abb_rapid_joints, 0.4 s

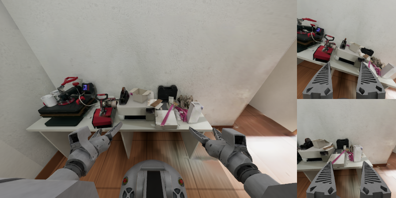R joints -143 5 8 -167 5 -25 6, 214 -262 287, 93 -2 -37, -3 -100 -3, 119. L joints 141 -17 -8 -168 -17 31 -11, 221 247 295, 94 -3 -35, 10 -94 33, 119. Base. Camera -114 25 702, 84 2 -55, 1 -100 -1
T_ROB_R: MoveAbsJ [-143.3,5.3,7.8,-166.7,5.5,-25.1,5.6], vmax, fine, tool0;
T_ROB_R: g_MoveTo 118.7;
T_ROB_L: MoveAbsJ [140.5,-16.6,-8.4,-167.7,-17.5,31.3,-11.0], vmax, fine, tool0;
T_ROB_L: g_MoveTo 119.0;
Set_base [0.0,0.0,0.0];

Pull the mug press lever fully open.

Set_base [19.9,-1.0,0.0];
